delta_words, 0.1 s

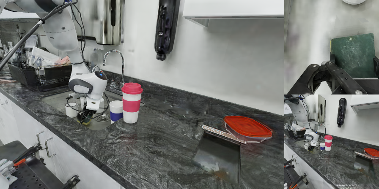R -317 502 785, -35 92 18, 47 1 88, 58. Camera 520, 3 36 93, 100 -8 0

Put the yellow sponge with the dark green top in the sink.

R right 2 down 1 away 11 tipaway 1 tipleft 1 close 40
